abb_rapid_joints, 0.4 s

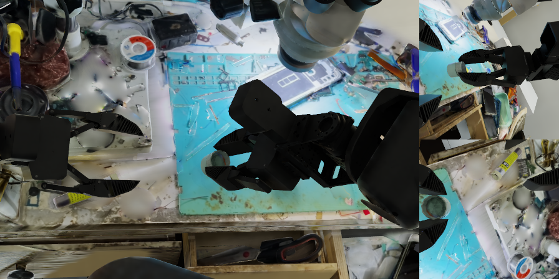R joints -94 -40 99 -106 -60 38 23, 479 10 82, 17 59 -79, 99 -9 14, 32. L joints 3 40 -2 -119 9 3 -56, 423 120 116, 38 -88 -30, -87 -22 -44, 58. Camera 0 10 872, 54 3 -84, 26 -96 14
T_ROB_R: MoveAbsJ [-93.5,-40.4,99.0,-106.3,-60.5,38.5,22.8], vmax, fine, tool0;
T_ROB_R: g_MoveTo 32.0;
T_ROB_L: MoveAbsJ [3.4,39.8,-1.7,-119.2,8.6,2.9,-55.7], vmax, fine, tool0;
T_ROB_L: g_MoveTo 58.1;

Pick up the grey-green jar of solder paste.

T_ROB_R: MoveAbsJ [-88.2,-48.5,101.1,-104.9,-46.5,13.3,30.9], vmax, fine, tool0;
T_ROB_R: g_MoveTo 0.0;
T_ROB_L: MoveAbsJ [-1.4,36.6,-7.9,-117.0,5.0,3.8,-54.0], vmax, fine, tool0;
T_ROB_L: g_MoveTo 57.8;
